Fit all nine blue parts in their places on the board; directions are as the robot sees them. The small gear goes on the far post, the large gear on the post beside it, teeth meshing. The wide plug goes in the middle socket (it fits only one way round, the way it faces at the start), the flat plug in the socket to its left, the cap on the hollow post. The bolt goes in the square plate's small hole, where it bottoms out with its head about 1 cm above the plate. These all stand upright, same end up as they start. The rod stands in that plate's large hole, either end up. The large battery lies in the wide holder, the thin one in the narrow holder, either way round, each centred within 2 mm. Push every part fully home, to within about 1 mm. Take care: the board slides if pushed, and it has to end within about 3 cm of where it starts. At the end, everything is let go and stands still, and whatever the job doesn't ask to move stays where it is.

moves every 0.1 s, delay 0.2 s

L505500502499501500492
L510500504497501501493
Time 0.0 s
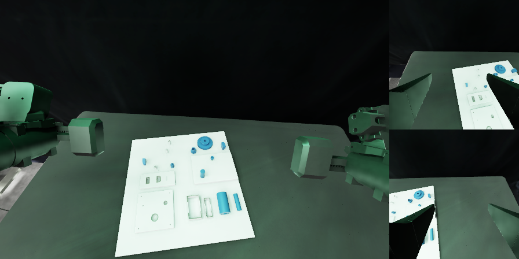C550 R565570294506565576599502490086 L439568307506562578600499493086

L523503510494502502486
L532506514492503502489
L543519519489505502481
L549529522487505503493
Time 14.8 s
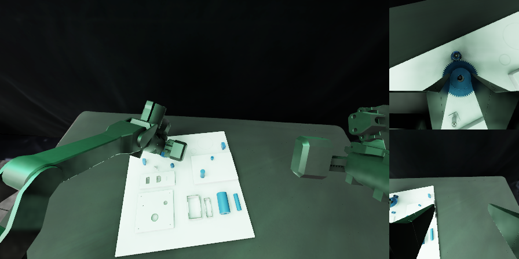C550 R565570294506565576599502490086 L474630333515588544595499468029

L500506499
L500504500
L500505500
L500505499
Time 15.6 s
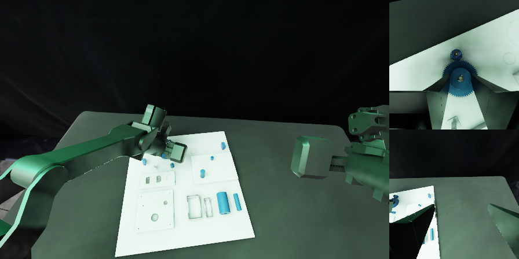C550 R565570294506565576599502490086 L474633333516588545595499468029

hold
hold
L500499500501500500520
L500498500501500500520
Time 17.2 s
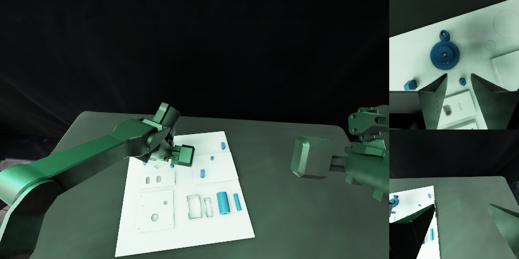C550 R565570294506565576599502490086 L479628321508594534598499481032

L500502499
hold
hold
hold
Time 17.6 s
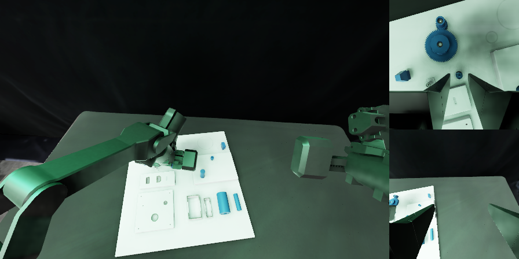C550 R565570294506565576599502490086 L480630318505595531599500485028

L500503500
L500505500
L501510500
L500514500
L500513500
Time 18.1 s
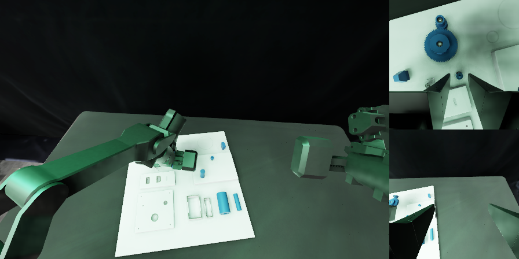C550 R565570294506565576599502490086 L480631318505595531599499485028

L500509500
L501504500500501500477
L500501500500500500477
L500500501501500500491
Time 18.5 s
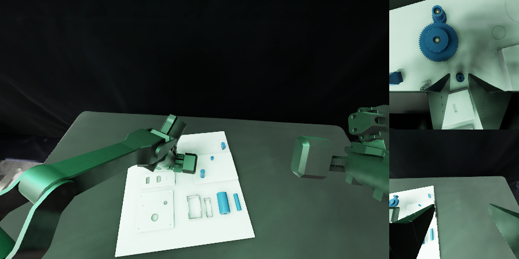C550 R565570294506565576599502490086 L480635318505595531599499485021

hold
hold
hold
L498493499
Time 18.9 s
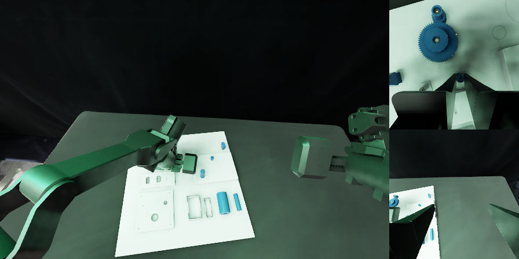C550 R565570294506565576599502490086 L480636318505595532599499485009

L495485499
L482481498
L470483496
L466493495
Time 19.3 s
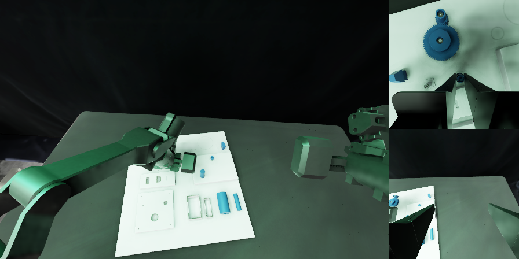C550 R565570294506565576599502490086 L478632318505595532599500485009

L469502495
L482505497
L493504499
hold
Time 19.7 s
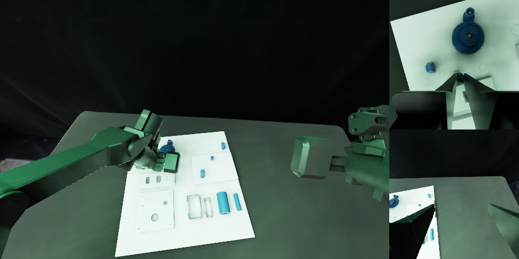C550 R565570294506565576599502490086 L467629316505595532599500486009

hold
hold
hold
L500501500
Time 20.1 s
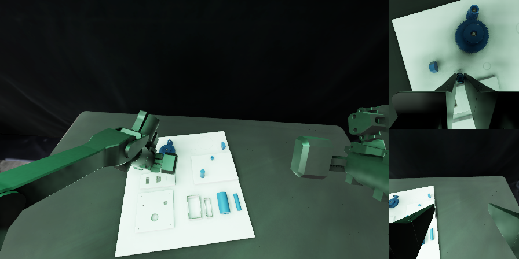C550 R565570294506565576599502490086 L465630316505595532599500485009

L501502500
L500503500
L501503500
L500504500
L500504500
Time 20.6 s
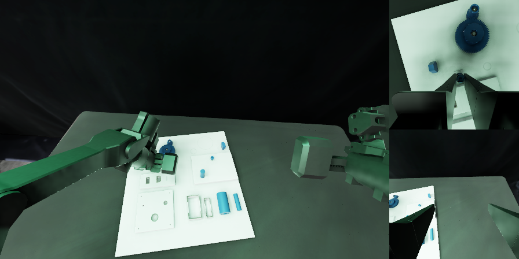C550 R565570294506565576599502490086 L465631316505595532599500485009

L500505500
L500505500
L500504500
L500502500
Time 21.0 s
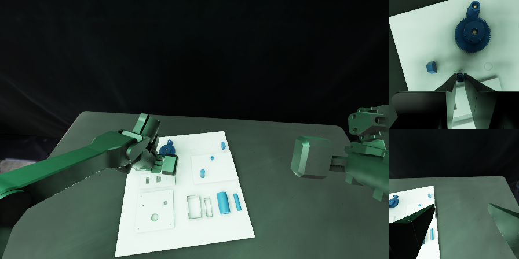C550 R565570294506565576599502490086 L465632316505595532599500485009

L500500500
hold
hold
hold
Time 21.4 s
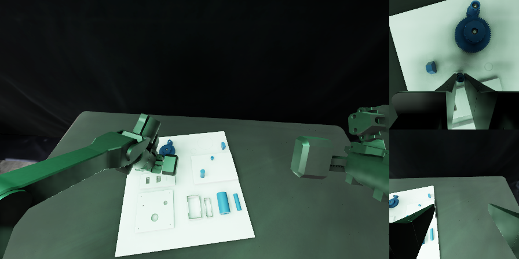C550 R565570294506565576599502490086 L465633316505595532599500485009

L500500501500500500519
L500499500500500500519
L500499500500500500514
hold
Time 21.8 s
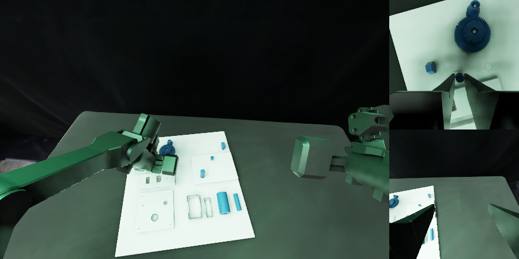C550 R565570294506565576599502490086 L465633316506595532599499485022

L500493500
L500487500
L498482501501499500500
L496479502501498500500
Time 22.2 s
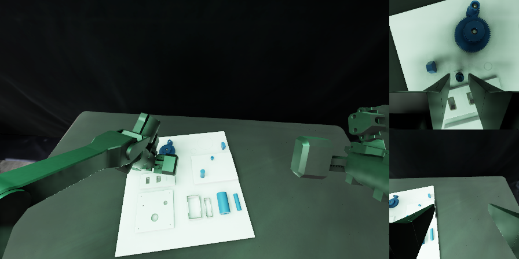C550 R565570294506565576599502490086 L465631316506595532599499485028

L487487507500493500500
L480496511499489500500
L476505512499487500500
L477507512500487500500
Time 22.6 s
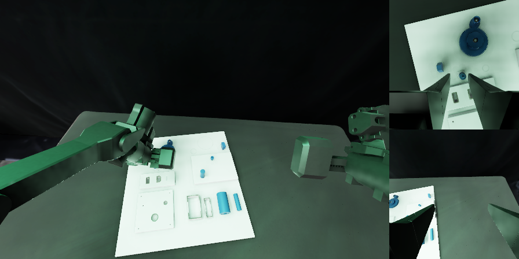C550 R565570294506565576599502490086 L462625318504595532600499491028

L486507507500492500500
L494504504500496500500
L499502501
hold
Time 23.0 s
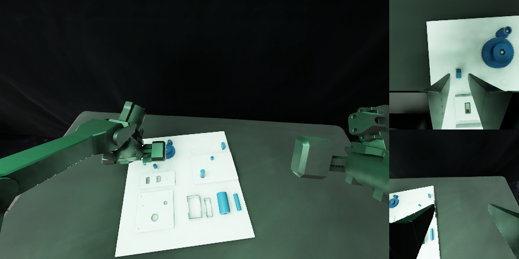C550 R565570294506565576599502490086 L455628321499595532600499506028

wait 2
L500502500
L500505500
L500509500
L499512500
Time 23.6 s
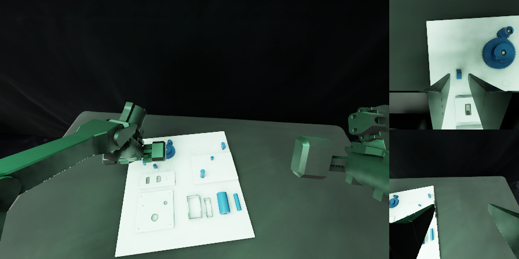C550 R565570294506565576599502490086 L455629322499595532600500506028

L499511500
L500508500
L501504500500500500472
L500502500500501500472
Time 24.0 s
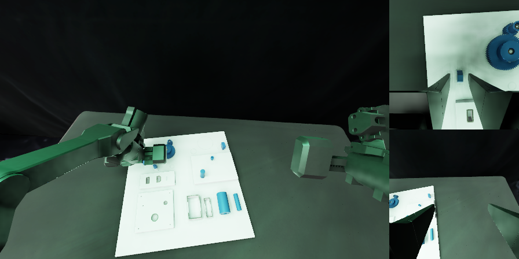C550 R565570294506565576599502490086 L454633322498595532600500506028

L500500500500501500486
L500500500500500500494
L500501499500500500494
L500500500500500500494
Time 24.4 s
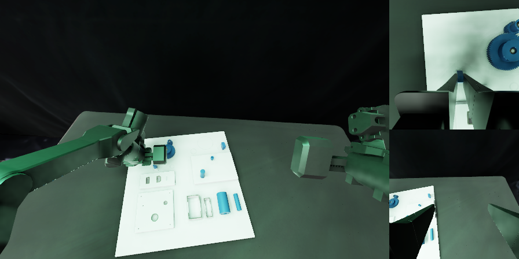C550 R565570294506565576599502490086 L454633322499595532600500506006

L500496499
L501492497
L504487487500499500494
L508486478500498500494
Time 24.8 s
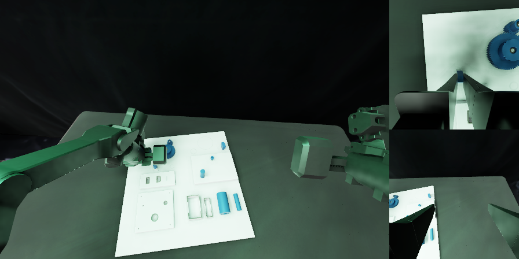C550 R565570294506565576599502490086 L454633321498595532600500506006

L511492469500497500494
L511499464500496500494
L509504469500497500494
L507506477
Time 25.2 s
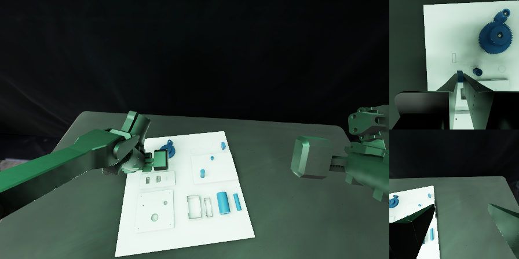C550 R565570294506565576599502490086 L458629312498595532600500508006

L504504489
L502503496
hold
hold
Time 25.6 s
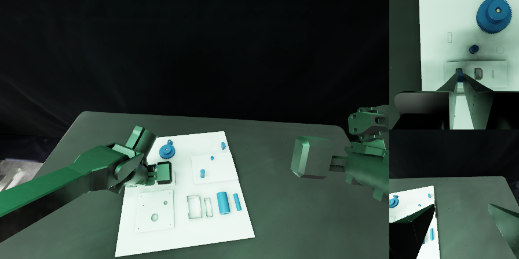C550 R565570294506565576599502490086 L460630304497595531599500510006

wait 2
L499501500
L499502499
L499503499
L500503500
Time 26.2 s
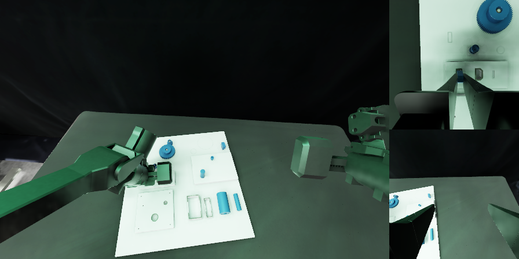C550 R565570294506565576599502490086 L460631304497595532599500510006

L500503501
L500504500
L500505500
L500506499
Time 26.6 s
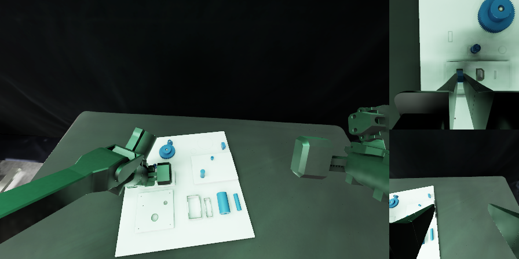C550 R565570294506565576599502490086 L460631304497595532599500510006

L500506499
L499504500
L500505500
L500503500
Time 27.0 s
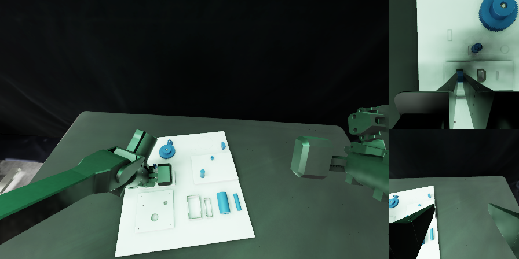C550 R565570294506565576599502490086 L460633304497595532599500510006

L500502499
L500500500
hold
hold
hold
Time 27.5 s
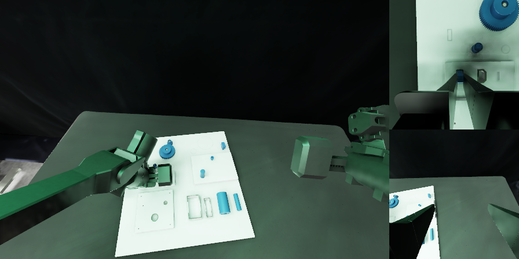C550 R565570294506565576599502490086 L460634304497595532599500510006

hold
R496501505498499500493 L500500500500500500520
R492502510497498499493 L501499500500500500520
R481512521493496498484 L500499500500500500518
R474523530490494498489
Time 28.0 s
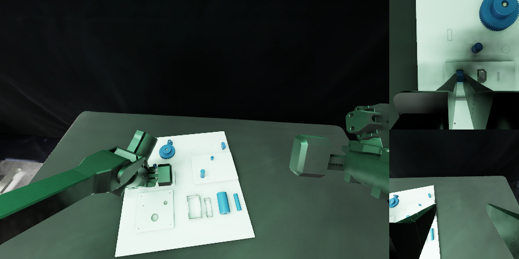C550 R564571295506566575600502491078 L460634304497595532599500510017

R465539540486492498480 L500494500
R462548546485491498494 L500488500
R458559549483489498479 L500475500
R458564550483488498494 L499465500
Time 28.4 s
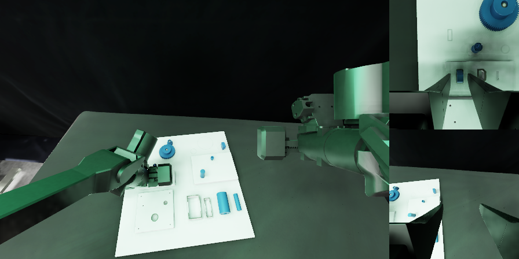C550 R552582308501577564600498500051 L460633304497595532599500510026

R460565548484489499484 L491453498503499500500
R461562545486489499500 L484447497506498501500
R470554535489492500494 L470442494509497502515
R477547528492493500506 L459440492512497502515
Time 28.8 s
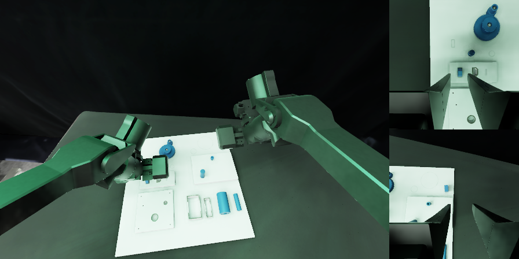C550 R538605325496589546599497514035 L459620304497594533599499511026

R486533516495496500500 L449443489515496502525
R493521507 L445446488517495503515
R498509502 L443456488517494503526
R499503501 L443464488516495503514
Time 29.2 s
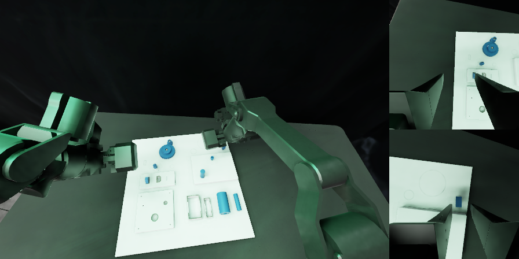C550 R528625336492594534597499524029 L441594301492586550599500516056

R500500500 L450478490514496503512
L457487492513496503500
L471496494509498502500
L481498496506499501500
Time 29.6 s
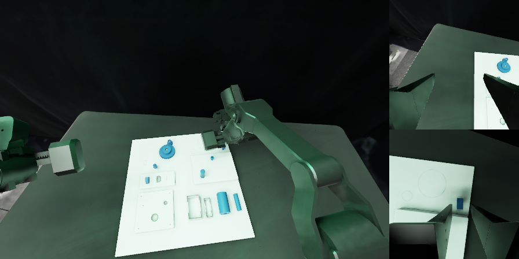C550 R528627336492594534597499524029 L421582297486575565598500522077

L492499498
L497499499
hold
hold
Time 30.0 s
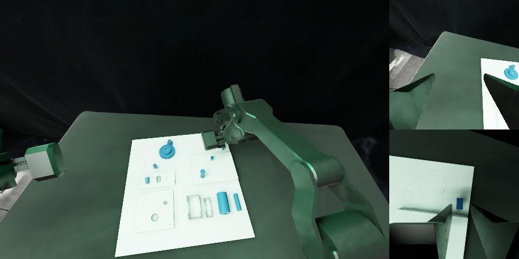C550 R528627336492594534597499524029 L412581295483568571597499525077

R499504501
R499507501499501501500
R499512502498503501500
R498516503498504500500
R498515502
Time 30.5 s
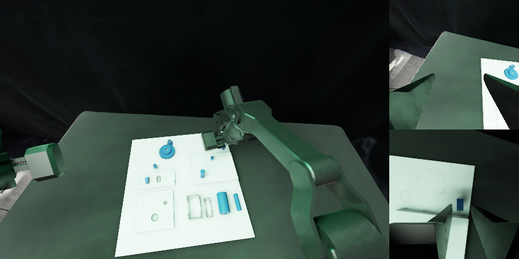C550 R528629337492594533597500523029 L412581295483568571597499525077

R499511501
R500505500500500500471
R500502500500500500471
R500499501500500500486
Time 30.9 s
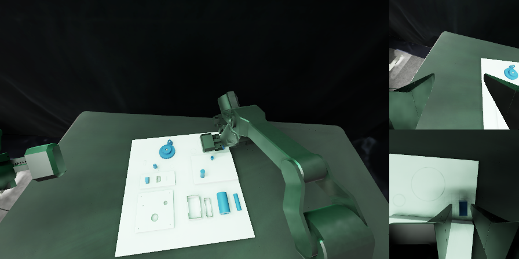C550 R527634337493595532598501520022 L412581295483568571597499525077

R500499501500500500492
R500499501500500500492
R500500500500500500492
R497494499
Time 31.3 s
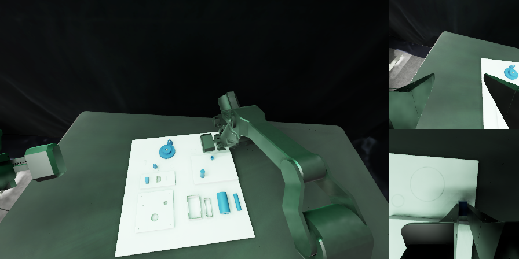C550 R527634337493595532598501520009 L412581295483568571597499525077

R495488497
R486483492
R477481487500501501492
R465489480500502501492
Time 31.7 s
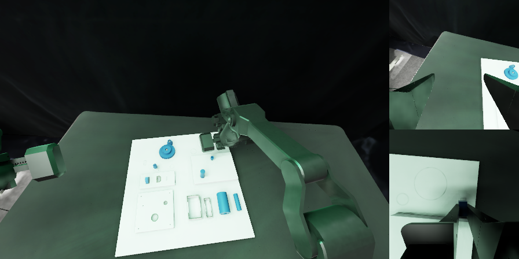C550 R526631336493595531598501520009 L412581295483568571597499525077

R458496477
R452500473500502500492
R447499471500503500492
R445499469500503500492
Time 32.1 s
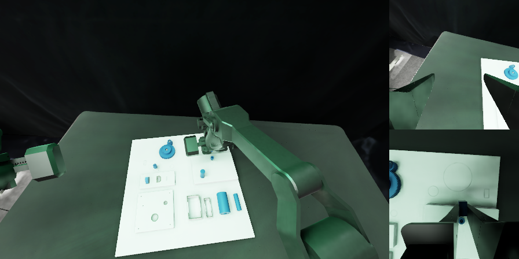C550 R514627330493595532598501518009 L412581295483568571597499525077

R444500468500503500492
R446499469
R449499472500502501492
R456500476500502501492
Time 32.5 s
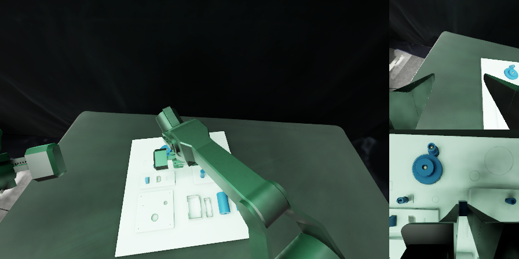C550 R490627316495594532599500514009 L412581295483568571597499525077

R462501479
R473505485500502500492
R481507490
R490508495
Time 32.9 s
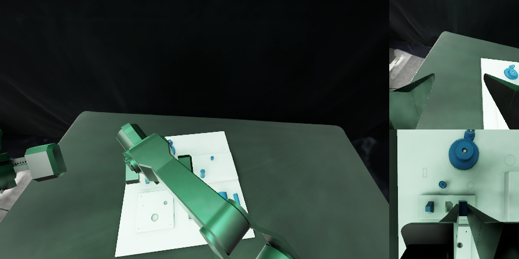C550 R473628307496594533599500512009 L412581295483568571597499525077

R496505498
R500502500
hold
hold
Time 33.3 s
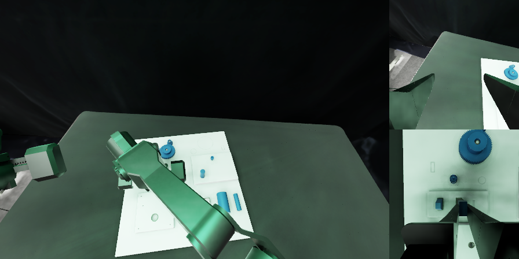C550 R470630305496594533599500511009 L412581295483568571597499525077

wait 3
R498501501
R497502501
R497502500
R499503500
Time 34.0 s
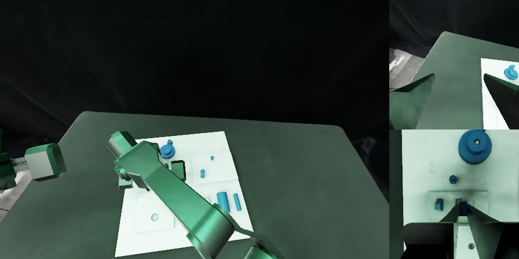C550 R470631305496594533599500511009 L412581295483568571597499525077

R499504500
R500505500
R500505500
R500504499
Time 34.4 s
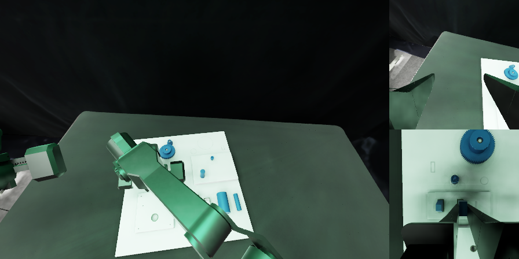C550 R469632305496594533599500511009 L412581295483568571597499525077

R500505500
R500505500
R500505500
R500504500
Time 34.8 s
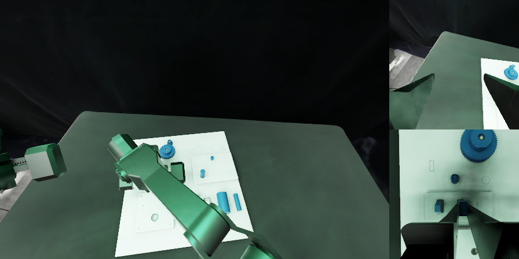C550 R469633305496594533599500511009 L412581295483568571597499525077

R500504500
R500502499
R501502499
hold
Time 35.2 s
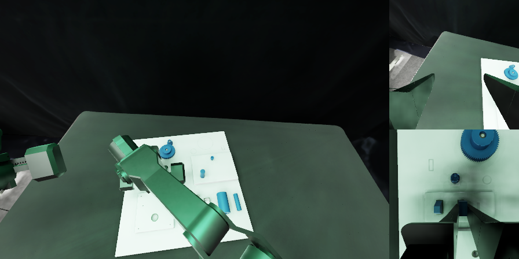C550 R469634305496594533599500511009 L412581295483568571597499525077

hold
R500502500
hold
hold
R500499499500500500520
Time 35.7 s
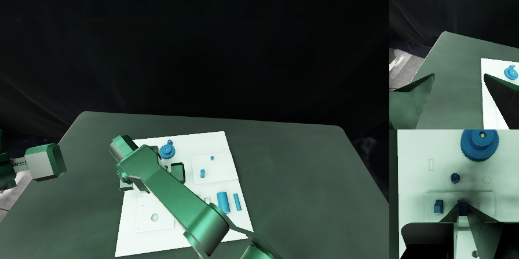C550 R469634305496594533599500511009 L412581295483568571597499525078

R500497499500500500520
R500499500500500500518
hold
R500491500
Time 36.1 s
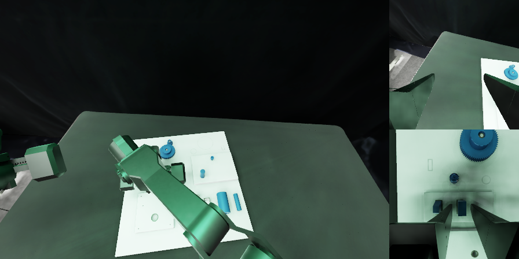C550 R469634305496594533599500511029 L412581295483568571597499525078

R500482500
R507478503499500500500
R515478506498500500500
R532488512496500500500
